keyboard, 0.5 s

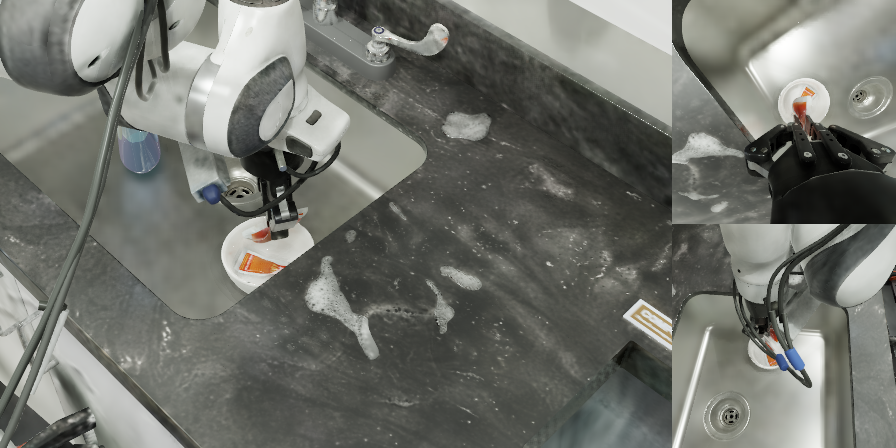R -71 957 842, 1 100 0, -26 0 97, 17. Camera 924, 0 75 66, 100 0 0

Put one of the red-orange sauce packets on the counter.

> d23 r76 s23 x17
